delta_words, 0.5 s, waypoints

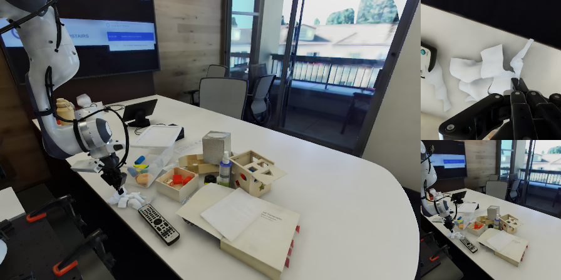R -367 551 673, 21 97 -10, -88 23 41, 2. Camera 594, 0 43 90, 100 0 0

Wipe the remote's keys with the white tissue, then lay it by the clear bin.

R away 1 ccw 2 tipleft 1 close 2
